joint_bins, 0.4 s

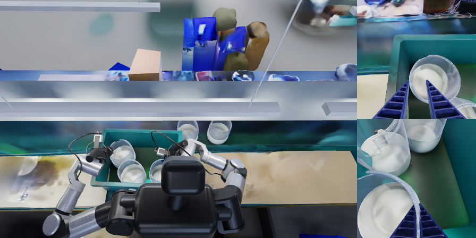R joints -54 -32 49 -107 -60 68 -100, 353 81 168, 12 62 -77, 98 -18 2, 6. L joints 20 67 31 -131 58 59 65, 397 410 284, 74 -1 -67, -1 -100 0, 32. Camera -177 6 1416, 56 -2 -82, -2 -100 2

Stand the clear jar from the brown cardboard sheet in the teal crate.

129 128 128 128 128 127 128 79 128 128 128 128 128 128 128 80
